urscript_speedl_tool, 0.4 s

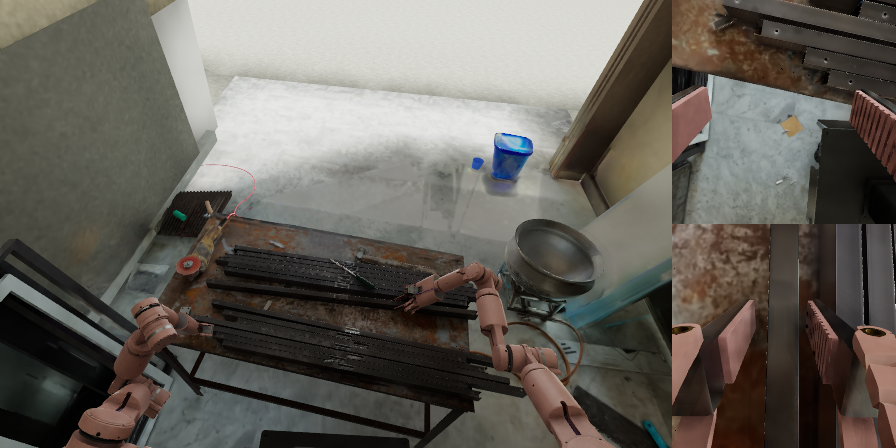R 254 1147 622, -54 83 12, 12 -6 99, 34. L -399 1041 456, 0 97 25, 100 1 -2, 81. Camera 1187, 2 75 66, 100 -3 0

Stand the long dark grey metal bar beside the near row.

speedl(in_tool([-0.010, -0.003, 0.019, 0.00, 0.00, 0.00]), a=5) # right
rq_move(154) # right
speedl(in_tool([0.000, 0.000, 0.000, 0.00, 0.00, 0.00]), a=5) # left
rq_move(0) # left
